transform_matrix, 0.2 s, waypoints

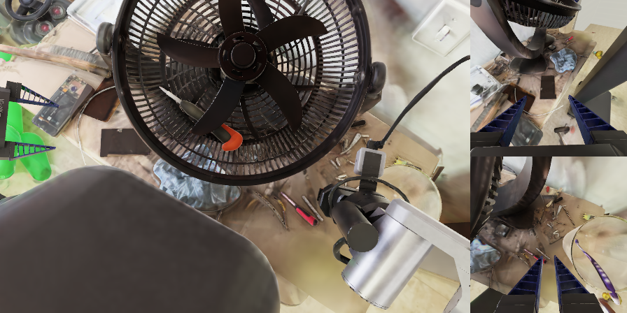R 323 -208 158, 41 12 -91, 28 -96 0, 25. L 162 380 156, 42 -73 -53, -87 -50 0, 89. Camera 150 -57 868, 19 10 -98, 48 -88 0
right matrix: 0.871 0.277 0.406 0.323 0.252 -0.961 0.117 -0.208 0.423 0.000 -0.906 0.158; gripper: 0.025
left matrix: 0.261 -0.867 0.425 0.162 -0.461 -0.499 -0.734 0.380 0.848 -0.004 -0.530 0.156; gripper: 0.089

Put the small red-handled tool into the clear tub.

right matrix: 0.785 0.456 0.420 0.299 0.391 -0.890 0.234 -0.208 0.481 -0.019 -0.877 0.132; gripper: 0.026
left gripper: 0.090
